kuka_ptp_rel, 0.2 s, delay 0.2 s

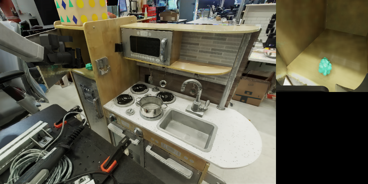R joints 39 138 97 21 10 3, 525 391 307, 83 45 -32, 48 -88 0, 60. Camera 194 -328 580, 63 55 -54, 64 -77 -4

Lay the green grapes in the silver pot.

PTP_REL {A1 0.00, A2 -0.08, A3 -0.25, A4 0.20, A5 -0.01, A6 0.00}
